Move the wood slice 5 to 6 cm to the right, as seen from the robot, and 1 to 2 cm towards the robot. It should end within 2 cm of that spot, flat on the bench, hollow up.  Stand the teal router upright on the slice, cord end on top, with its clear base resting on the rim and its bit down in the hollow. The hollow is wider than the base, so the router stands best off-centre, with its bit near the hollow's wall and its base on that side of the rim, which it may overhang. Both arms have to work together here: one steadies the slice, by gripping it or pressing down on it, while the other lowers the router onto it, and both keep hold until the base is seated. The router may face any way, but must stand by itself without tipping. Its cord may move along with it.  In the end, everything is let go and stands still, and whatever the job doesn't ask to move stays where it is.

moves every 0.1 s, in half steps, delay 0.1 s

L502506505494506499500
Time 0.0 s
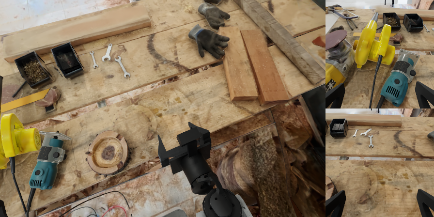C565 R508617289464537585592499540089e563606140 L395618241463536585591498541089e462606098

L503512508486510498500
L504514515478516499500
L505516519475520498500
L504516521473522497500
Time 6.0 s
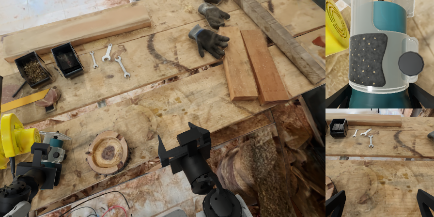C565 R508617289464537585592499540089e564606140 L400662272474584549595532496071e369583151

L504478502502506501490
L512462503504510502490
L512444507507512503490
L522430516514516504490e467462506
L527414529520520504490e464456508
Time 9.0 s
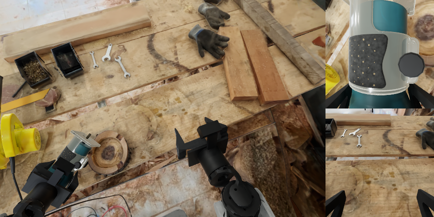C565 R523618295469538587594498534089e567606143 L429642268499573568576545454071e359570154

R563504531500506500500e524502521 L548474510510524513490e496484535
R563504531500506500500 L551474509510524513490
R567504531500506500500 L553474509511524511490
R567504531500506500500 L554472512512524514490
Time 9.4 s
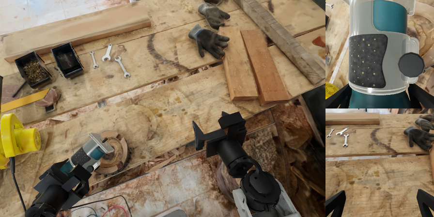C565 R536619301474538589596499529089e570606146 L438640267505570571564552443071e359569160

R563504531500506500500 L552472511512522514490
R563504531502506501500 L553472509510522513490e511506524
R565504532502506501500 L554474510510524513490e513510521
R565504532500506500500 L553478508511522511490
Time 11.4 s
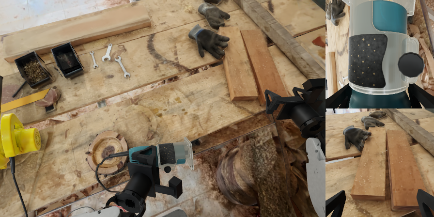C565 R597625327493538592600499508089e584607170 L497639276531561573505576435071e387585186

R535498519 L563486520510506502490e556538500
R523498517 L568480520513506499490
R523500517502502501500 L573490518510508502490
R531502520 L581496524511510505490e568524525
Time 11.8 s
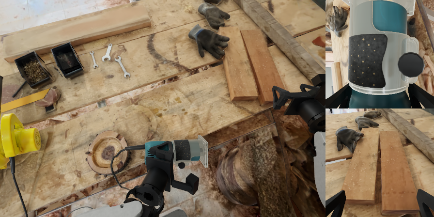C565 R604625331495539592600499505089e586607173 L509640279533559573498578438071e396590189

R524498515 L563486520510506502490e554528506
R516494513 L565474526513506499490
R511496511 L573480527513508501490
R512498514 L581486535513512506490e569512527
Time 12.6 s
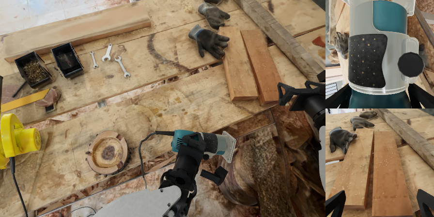C565 R609625334496538592600499505089e589606177 L530642288539557572483581445071e415594196

R499498506 L563470531514508504490e554504516
R499496506502496501500 L563458536518510503490e556502517
R497498507 L569460542519510506490
R498500506499496502500 L562474533514510508490
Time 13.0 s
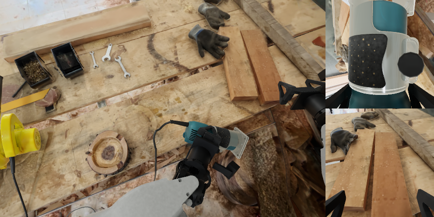C565 R610625335494538592600499507089e590606178 L540641294542556572471583452071e424593201

R494498508 L558464531517512512490
R496496509500494500500 L555450539524516515490e542482533
R495498511500494500500 L541446541528516521490e534480532
R496498509500494500500 L526446535530514522490
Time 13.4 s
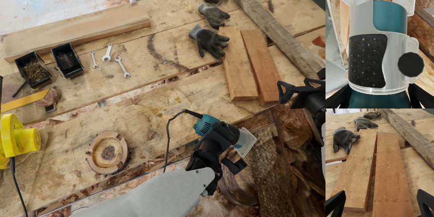C565 R609625336491539592599499510089e591605180 L548639299544556571453581465071e429589208

R494498508502494501500 L513450525529512523490
R488498508502494501500 L503452523528512525490e498476525
R478500501498492499500 L496446524529512523490e494486513
R467502495498490499500 L495444522530512522490
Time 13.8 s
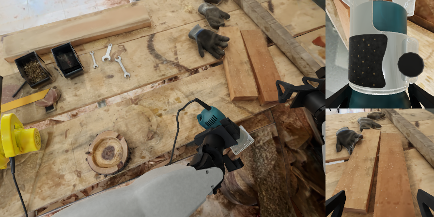C565 R607625337487539591599499514089e592604180 L547635301541555573432572484071e429584214

R454504485496488498500 L488448512527510523490
R445506476494486498500 L480452511528510525490e480484511
R435510470493484497500 L475450513527508523490e477498497
R434510467493486495500 L472456510523504517490
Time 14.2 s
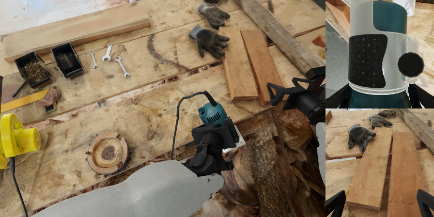C565 R596626334480541589597499523089e593604178 L543629302538552577417556503071e425580216

R445508472495488496500 L478472501514502513490
R443508471494488498500 L478470501517502512490e481508488
R438510467493488497500 L472462505519502510490e480518476
R431512462493488497500 L465462505518500508490
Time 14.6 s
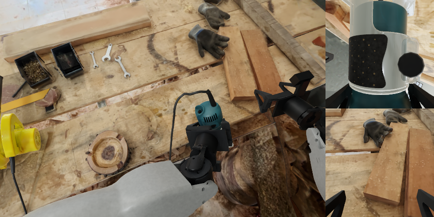C565 R584627329474545585595497531089e594603174 L538627301535551579410543513071e421580215

R453508473496492498500 L476478501511498505490
R456508475494492498500 L470478500510498507490e479514478
R445508470495488496500 L462468503516500509490e472520469
R432510465493486495500 L452464499517500507490
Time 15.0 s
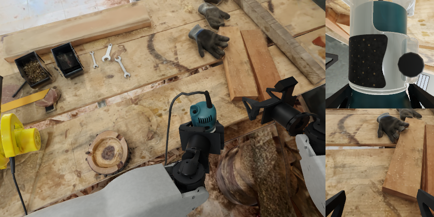C565 R574629323469549582593497537089e594603170 L532625299533550580407531519071e415582211

R450508474494490498500 L463478500512498503490
R456504477494492498500 L453478497511498505490e465510474
R448504474495490496500 L442470499514498508490e458512465
R432508466495486496500 L433464495515496506490
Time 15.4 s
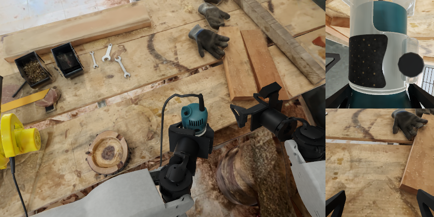C565 R563630318464552577590497544089e594603168 L523624296532550581405521525071e408583207

R452508475496490498500 L451476498512496503490
R458506476495490496500 L447478497512496503490e463506469
R449506472495490496500 L440470494512496503490e457510458
R432506466495486496500 L429468487513494501490
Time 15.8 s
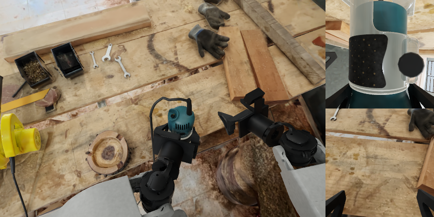C565 R552632313459555572586497551089e594602167 L512622294530549582405512528071e399583201

R452504475496490498500 L445478492509494499490
R456506477495492496500 L443482491509492499490
R448506474493490495500 L437476489511492500490e460508452
R432508466493486497500 L428466485513492499490e453508441
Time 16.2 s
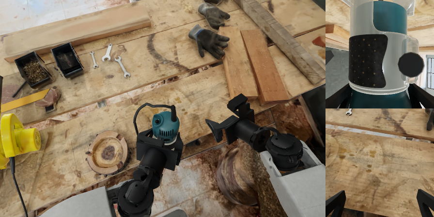C565 R541634307455559567582497557089e595602166 L501623289528550582404506529071e391583194

R453502478496490498500 L444474493511490496490
R458502480497492497500 L443486486506488496490
R447504475495490496500 L439484480507488494490
R428504469495488496500 L432478471509488493490e455500437
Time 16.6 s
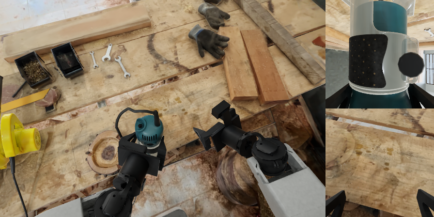C565 R530636301452563561578499563089e595602166 L490621285525550583404503527071e383583185

R451500481499492497500 L446480484509490493490e471506446
R456498486497496497500 L444486485509488495490
R450504481495500496500 L440484479507488494490
R429504474493498497500 L431476473509488493490
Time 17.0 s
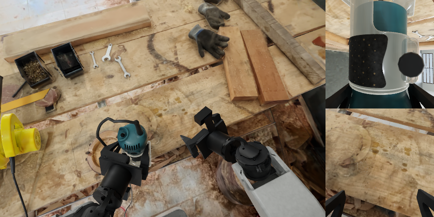C565 R520637297452567557575498566089e593603167 L479622280522550584403501525071e376582176

R445500481e487508510 L446476484509488493490
R454500487496502498500e482510507 L441480486509488493490
R450502485495506496500 L439478480509488493490e469490445
R431502477493506495500 L431474473510488491490e463486434
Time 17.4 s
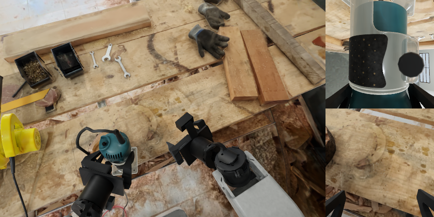C565 R510639292454570555576499565089e588606167 L469621274520549585403501523071e369578168

R440498479494502499500 L444480483509486493490
R450498485494508498500 L442484484509486495490
R451504488494514493500 L437478480511488494490
R427504477493516497500e474512526 L429472474512488492490
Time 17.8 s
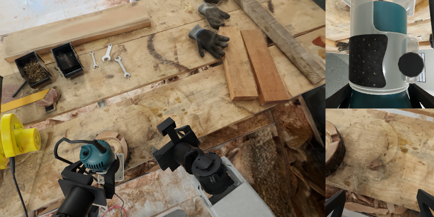C565 R501640289461574554580498560089e580609168 L459621269517549586402500519071e364575159

R433500478492508503500e515500541 L442478484509488493490
R455502487493512495500e536496568 L437484484509486495490
R461504499495520487500 L437480480511486494490
R434504482490518493500 L433474474511488494490
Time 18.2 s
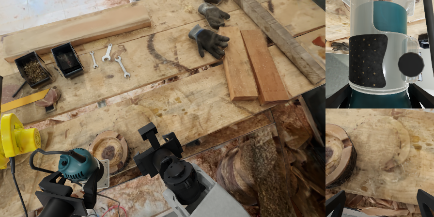C565 R489641284468577554586500551089e578610173 L448621264514549586401500517071e358570150

R436504481491512496500e468512539 L444478483511488496490
R453502493495512496500 L464480498509488495490
R464500498497514497500 L487478505509492493490
R463504491494512498500 L501476507511494489490
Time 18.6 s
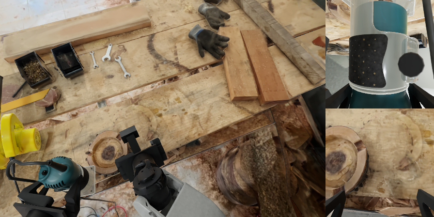C565 R480642281476581554591498542089e572612178 L440621260511549586401498514071e355566145

R459504485493508501500 L499476508510492491490
R473502493496506500500 L493478510512492492490
R482502497498506499500 L493478510511492494490
R482502497498504499500 L497482507509494495490
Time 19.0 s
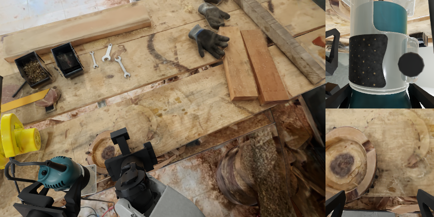C565 R474643279479583552592500538089e564614177 L441619261511546588401500513071e355566145

R483502495498504499500 L498490504503496497490
R481500494496504498500 L501494503
R483500495496506498500 L502496501
R487500499
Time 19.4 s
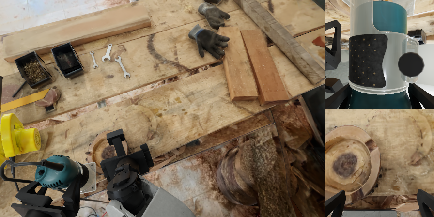C565 R471644277481584551594500535089e560615176 L440618261510545589401500511071e355566145

R491500501
R497500501
hold
hold
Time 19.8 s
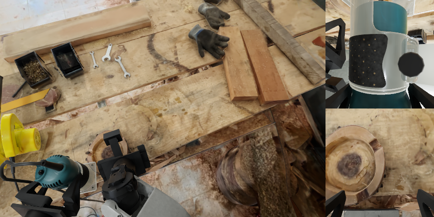C565 R470644277481584550594500535089e558615177 L441618261510545589401501511071e355566145

hold
R496510514500500500465
R492522525500500500465
R486534538500500500478
R485536541
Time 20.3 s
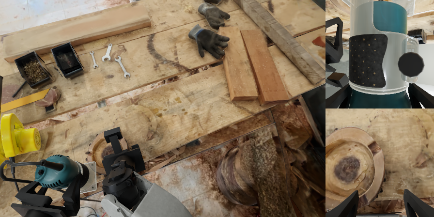C565 R469648281481585550594500534051e557615180 L441618261510545589401501511071e355566145

R489526530
R494520524
R494522519
R492522518e489500511
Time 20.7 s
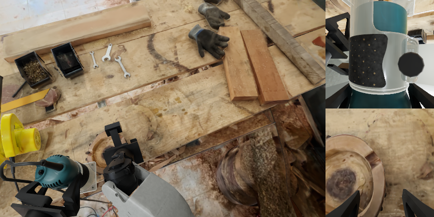C565 R467653286481585550594500534053e556615185 L441618261510545589401501511071e355566145

R496516515e491500507
R494512508
R492512508
R494512508
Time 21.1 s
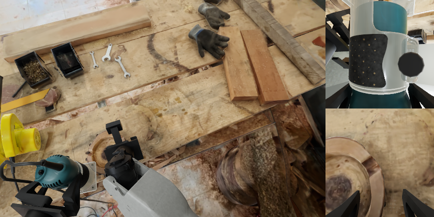C565 R466656288482584550594500534053e555615186 L441618261510545589401501511071e355566145

R494512508
R494512508
R494510508
R498506506
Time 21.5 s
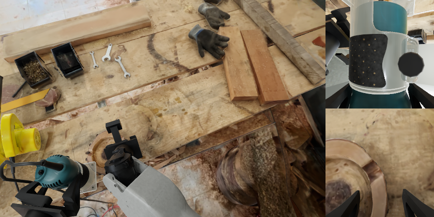C565 R465659290482585550594500534053e554615188 L441618261510545589401501511071e355566145

hold
hold
hold
R500500500503500499460
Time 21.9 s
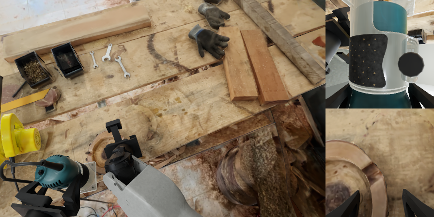C565 R465659290482584550594500534053e554615188 L441618261510545589401501511071e355566145

R500500500503500499460
R500500500500500500460
R502500501500500500480
R501500498500500500481
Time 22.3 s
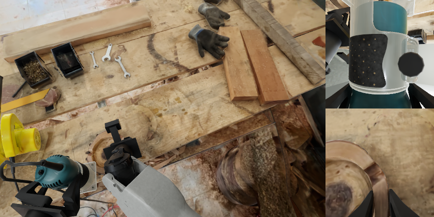C565 R465658290481584551594500535020e554615188 L441618261510545589401501511071e355566145

R501500498500500500481
R502502501 L505500504
R500500500 L508500508
R500490500 L513500514
R501480498 L516500520
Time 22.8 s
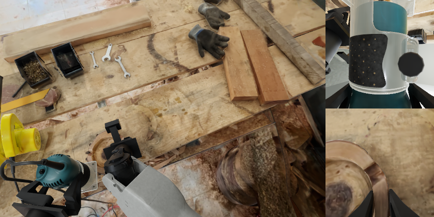C565 R465658290481584551594500535020e555615189 L442618262510544589401501511071e356567146

R502476501500492500490 L516500520
R501468509502488501490 L515500522502502501490
R504472517502474501490 L514496523
R502476527504464502490 L513496525
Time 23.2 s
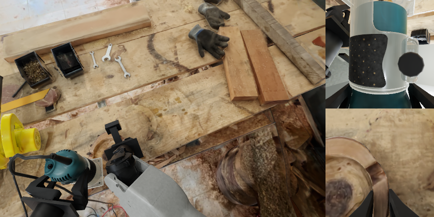C565 R466658289479586547590499543019e560614193 L445619265511544589401502511071e358570149

R505476535506458502490e607458622 L516494524
R508476538506458502490e609442636 L516494524
R509474541506454502490e608428649 L517496522
R509476541505450504490e604414653 L514498523
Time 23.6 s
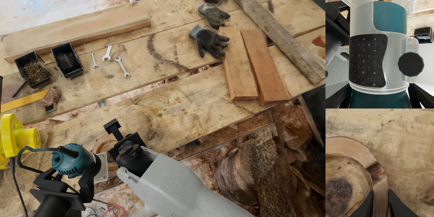C565 R466658290468586540577499564019e574608208 L449618269511544589401502511071e360572153

R512476544505446504490e598400657 L514498523
R513474547504444502490e587392657 L514496523502500501490
R517474551504442502490e573386649 L516494524
R519472556506440502490e560386639 L516494524
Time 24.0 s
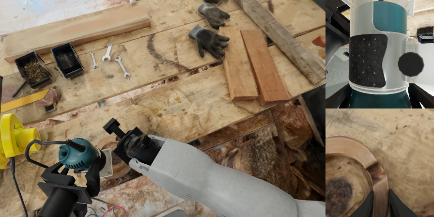C565 R467658291458586529558501582019e585597226 L452618272511544589401502511071e362574157

R519478556506448502490e544400617 L516494524
R517484553506456502490e528414597 L516494524
R512496544506470502490e513442566 L516494524502502501490
R508508538506486501490e500470537 L516496524
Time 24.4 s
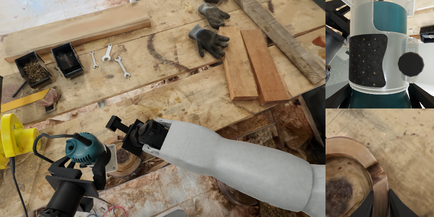C565 R468658294450585516534503594019e591586240 L455618276511543589401502511071e364576160

R502504531506500501490 L511508520
R500500500500500500490 L500500500500500500490
R500500500500500500490 L500500500
R503502503
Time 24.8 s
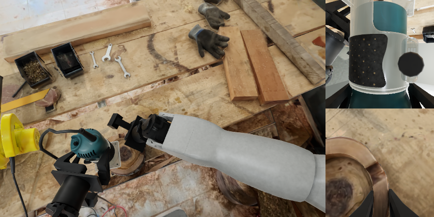C565 R469658296450585516533502594019e591583243 L456618277511543590401503511071e366577162

L500502504
L501502503
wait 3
L500506500500498500490
L500512500500496500490
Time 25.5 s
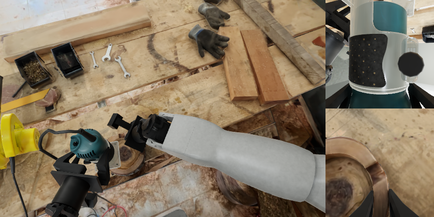C565 R469658296450585516533502594019e591583243 L456618277511543590401503511071e366577162

L503518499499494502490
L503520499499494502490
L503518497
L503516497500496500490
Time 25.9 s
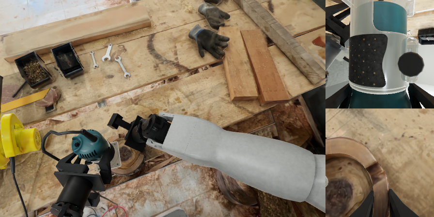C565 R469658296450585516533502594019e591583243 L456622278507544590400502506071e368579163

L503516497499494502490
L503518497
L506514496501498503490
L503508497
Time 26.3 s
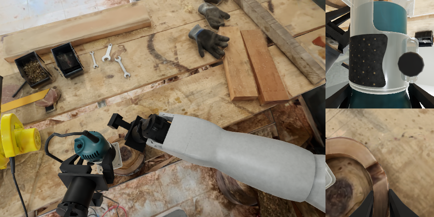C565 R469658296450585516533502594019e591583243 L456624277504544590400502503071e369581163

L503504497
hold
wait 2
L506502496
L511504496
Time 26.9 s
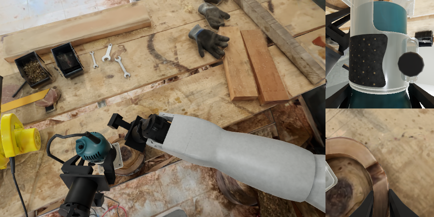C565 R469658296450585516533502594019e591583243 L456625277503544590400501503071e370581163

L517506492
L521508492
L522508490
L522508490
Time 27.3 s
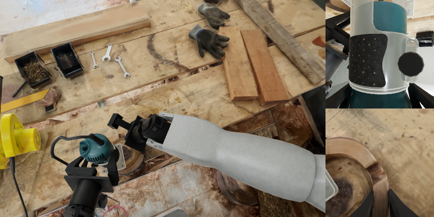C565 R469658296450585516533502594019e591583243 L459626276503544590400501503071e371583163

L517510492
L511512494
L506514496
L502518496
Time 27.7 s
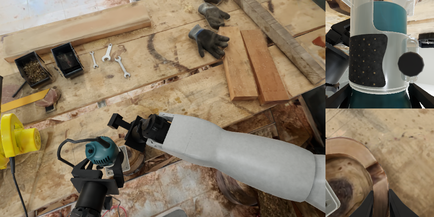C565 R469658296450585516533502594019e591583243 L462627275503543590400501503071e373584164

L502518496
L502518496
L503512497
L504512495
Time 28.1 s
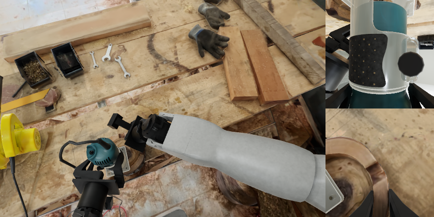C565 R469658296450585516533502594019e591583243 L461630275503544590400501502071e374585163

L504514495
L504514495e498498504
L504514495
L504512495
